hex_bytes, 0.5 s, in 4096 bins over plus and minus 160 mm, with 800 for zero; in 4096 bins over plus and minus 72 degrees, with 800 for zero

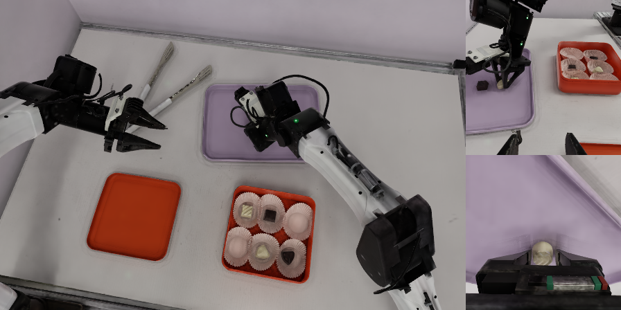R 46 742 362, -32 86 40, -77 1 -64, 28. L -163 589 273, 91 39 -13, -14 0 -99, 35. Camera 758, -1 93 37, 100 1 0

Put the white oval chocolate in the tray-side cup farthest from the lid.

7F68068057FE8047FFD728008008008008008009D3
